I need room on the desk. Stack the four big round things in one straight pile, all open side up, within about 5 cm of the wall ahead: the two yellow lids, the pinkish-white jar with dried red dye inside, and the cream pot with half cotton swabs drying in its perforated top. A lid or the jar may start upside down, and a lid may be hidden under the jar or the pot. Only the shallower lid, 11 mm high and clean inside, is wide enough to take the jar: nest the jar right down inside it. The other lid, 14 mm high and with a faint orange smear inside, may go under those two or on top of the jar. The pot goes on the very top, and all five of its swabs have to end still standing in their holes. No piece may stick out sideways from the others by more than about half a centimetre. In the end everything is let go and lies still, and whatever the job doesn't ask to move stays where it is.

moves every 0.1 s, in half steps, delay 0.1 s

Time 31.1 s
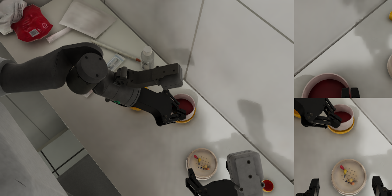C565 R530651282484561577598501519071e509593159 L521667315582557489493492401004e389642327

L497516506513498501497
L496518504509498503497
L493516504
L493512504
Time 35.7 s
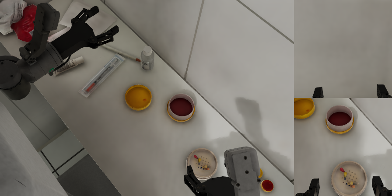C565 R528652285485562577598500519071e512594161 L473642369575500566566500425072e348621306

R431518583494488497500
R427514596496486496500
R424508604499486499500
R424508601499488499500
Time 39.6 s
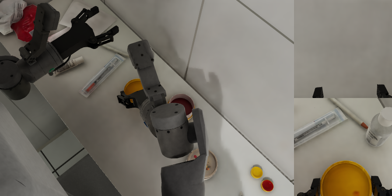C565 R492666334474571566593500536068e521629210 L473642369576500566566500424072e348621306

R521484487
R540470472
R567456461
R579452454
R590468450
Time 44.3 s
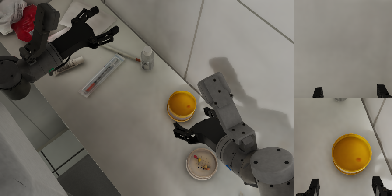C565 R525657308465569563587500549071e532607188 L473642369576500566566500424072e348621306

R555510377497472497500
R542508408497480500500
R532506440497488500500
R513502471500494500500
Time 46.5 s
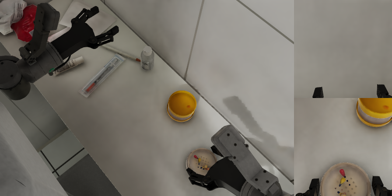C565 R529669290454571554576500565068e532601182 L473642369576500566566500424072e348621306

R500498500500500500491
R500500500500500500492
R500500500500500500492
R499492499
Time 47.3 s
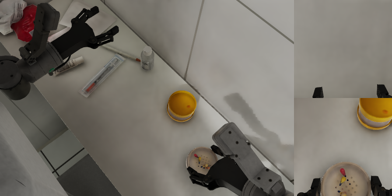C565 R529664290453571553576501565067e532599182 L473642369576500566566500424072e348621306

R501488501
hold
hold
R498492520500504500490
R494486541500508500490
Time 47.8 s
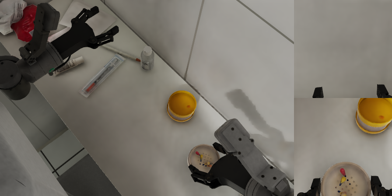C565 R529661290454571554576500565067e533599182 L473642369576500566566500424072e348621306

R489478567503512500490
R488474580501516499490
R486474580500514500490
R485474577503512500490
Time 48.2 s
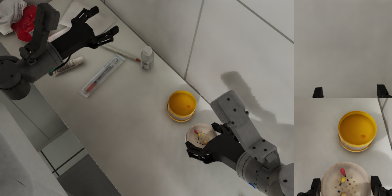C565 R528657305461571558583501556067e534604189 L473642369576500566566500424072e348621306

R489482556503508500490
R491486536500506500490
R498494517
R496496507
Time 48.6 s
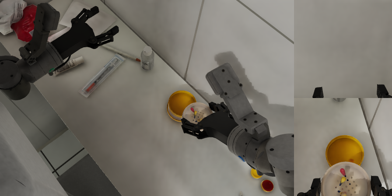C565 R526654313464571561586500551067e535607195 L473642369576500566566500424072e348621306

hold
hold
R488504519
R477506536
R469506548
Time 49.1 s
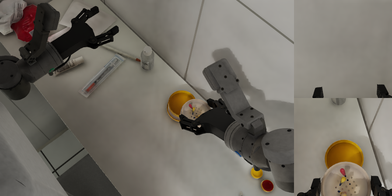C565 R525655316464571560586500551067e535609197 L473642369576500566566500424072e348621306

R471508552
R476510540
R484510526
R493510510
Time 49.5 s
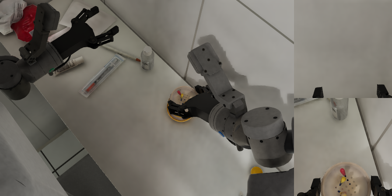C565 R519656325464571561586500551067e535613205 L473642369576500566566500424072e348621306

R497510503
R501510501
R500510500
R499506499
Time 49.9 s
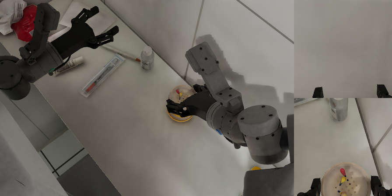C565 R519658326464571561586500551067e535613206 L473642369576500566566500424072e348621306

R499504499
hold
hold
R500502500500498500514
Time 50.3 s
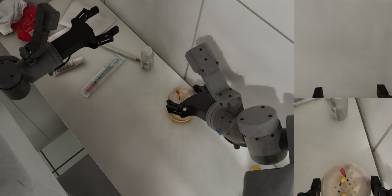C565 R519658326464571561586500551067e535614206 L473642369576500566566500424072e348621306

R500502500500498500506
hold
hold
hold
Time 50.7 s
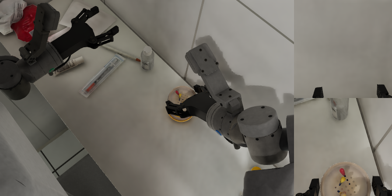C565 R519658325463571560586500552071e535613206 L473642369576500566566500424072e348621306

hold
R501496499
R503492494
R505486491
R507482490
R509474487
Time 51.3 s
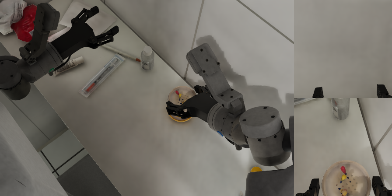C565 R519657324463571560585500552071e535612205 L473642369576500566566500424072e348621306

R511468486
R520462475
R526458464
R531452455
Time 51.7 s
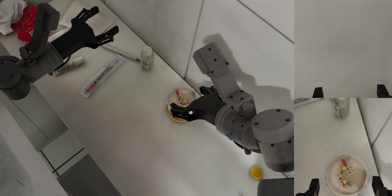C565 R522651320463571560585501552071e536609201 L473642369576500566566500424072e348621306

R532448451
R527460462
R519472474
R507484487
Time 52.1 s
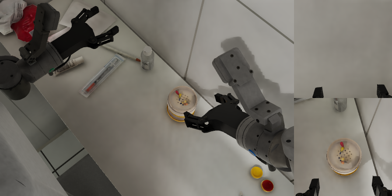C565 R527642311463571560585501552071e537603194 L473642369576500566566500424072e348621306

R504494496
hold
hold
hold
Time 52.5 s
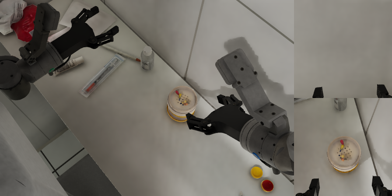C565 R528641311463571560585500552071e537602193 L473642369576500566566500424072e348621306

hold
hold
hold
hold
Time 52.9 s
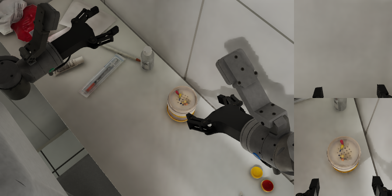C565 R528641310463571560585500552071e537602192 L473642369576500566566500424072e348621306

hold
hold
hold
hold
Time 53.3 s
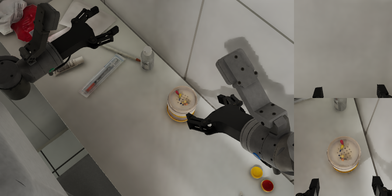C565 R528641310463571560585500552071e537602192 L473642369576500566566500424072e348621306

hold
hold
hold
hold
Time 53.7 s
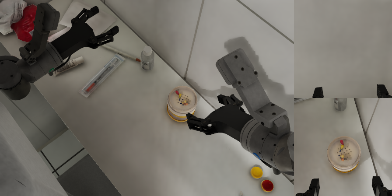C565 R528641310463571560585500552071e537602192 L473642369576500566566500424072e348621306

done
